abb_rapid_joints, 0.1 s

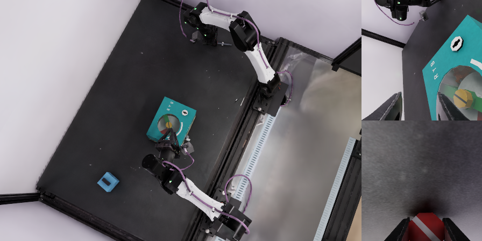R joints -15 134 104 -81 15 -33, 336 -440 18, -41 -15 -90, 35 -94 0, 23. L joints -10 80 49 -6 59 97, 309 100 209, 24 -92 -30, -49 15 -86, 27. Camera 192 275 1369, 9 -20 -98, -90 -43 0
T_ROB_R: MoveAbsJ [-14.9,134.3,104.1,-81.3,14.5,-32.8], vmax, fine, tool0;
T_ROB_R: g_MoveTo 23.2;
T_ROB_L: MoveAbsJ [-10.0,79.8,48.5,-5.9,59.4,97.4], vmax, fine, tool0;
T_ROB_L: g_MoveTo 26.7;

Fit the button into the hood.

T_ROB_R: MoveAbsJ [-14.6,133.1,105.6,-83.8,14.5,-32.6], vmax, fine, tool0;
T_ROB_R: g_MoveTo 0.0;
T_ROB_L: g_MoveTo 26.3;
